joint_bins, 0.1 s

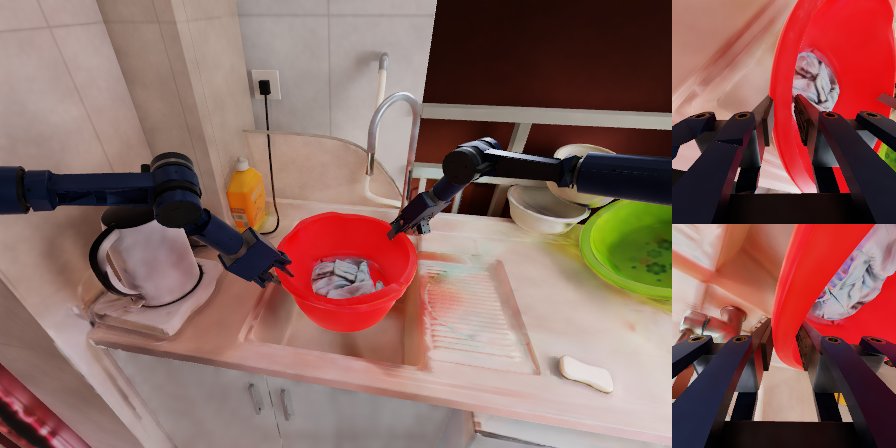R joints 0 61 -58 -76 -46 11, 708 -159 341, 37 37 -85, -53 84 13, 21. L joints -2 47 -92 100 -47 74, 543 124 344, 44 -32 -84, 44 -74 51, 20. Torso joints 149. Base. Camera 15 -1 868, 81 1 -58, 0 -100 -1

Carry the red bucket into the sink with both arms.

126 130 130 127 130 127 0 131 129 129 131 130 127 0 128 128 128 128
